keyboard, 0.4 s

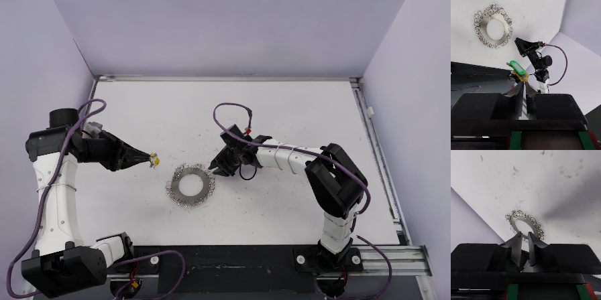R -36 883 462, -43 85 32, 68 53 -51, 12. L -214 660 383, 59 69 41, 33 -68 65, 3. Camera 946, 0 86 52, 100 0 0

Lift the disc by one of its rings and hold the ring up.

R> a5 f7 w4 x1 L> d1 f1 x3
